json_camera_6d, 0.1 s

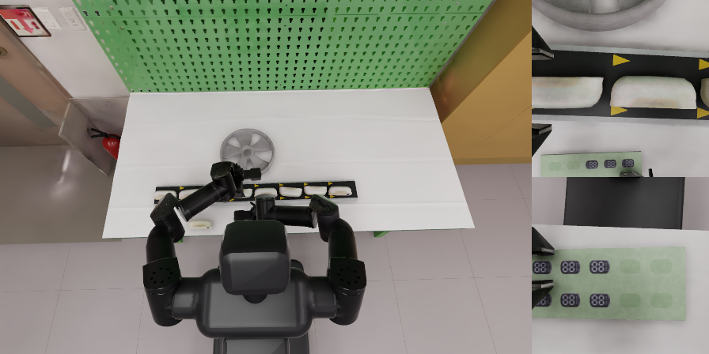R -17 228 1440, -1 40 91, -8 -91 40, 21. L -127 61 1414, 14 39 91, 7 91 -40, 63. Camera 1427, 1 -40 -92
{"right": {"position": [-0.017, 0.228, 1.440], "rotation": [-0.997, 0.068, -0.040, -0.079, -0.912, 0.403], "gripper": 0.021}, "left": {"position": [-0.127, 0.061, 1.414], "rotation": [0.988, -0.119, -0.098, 0.070, 0.912, -0.405], "gripper": 0.063}}

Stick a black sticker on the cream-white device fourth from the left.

{"right": {"position": [-0.017, 0.230, 1.443], "rotation": [-0.997, 0.070, -0.038, -0.080, -0.912, 0.402], "gripper": 0.020}, "left": {"position": [-0.127, 0.061, 1.414], "rotation": [0.988, -0.120, -0.098, 0.071, 0.912, -0.405], "gripper": 0.064}}
